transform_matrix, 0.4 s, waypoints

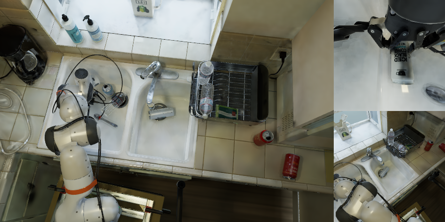R 622 324 -221, -4 20 -98, 3 -98 -21, 58. Camera 175 -305 1289, 29 6 -96, 21 -98 0
matrix: 0.999 0.034 -0.039 0.622 0.041 -0.978 0.205 0.324 -0.031 -0.206 -0.978 -0.221; gripper: 0.058

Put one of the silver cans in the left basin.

matrix: 0.999 0.029 -0.027 0.626 0.033 -0.982 0.188 0.321 -0.021 -0.189 -0.982 -0.221; gripper: 0.057
